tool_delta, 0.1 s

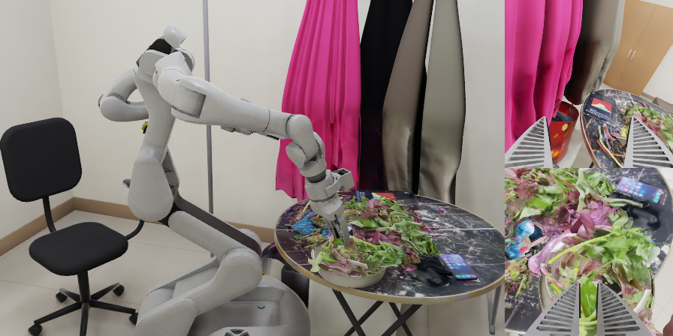R 263 743 1424, 36 91 21, 51 0 -86, 25. L 109 623 2064, 94 34 0, 11 -32 -94, 118. Base. Camera 852, 0 34 94, 100 0 0

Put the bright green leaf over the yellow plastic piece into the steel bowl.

R486507514500500501496 L500500500 B500500500
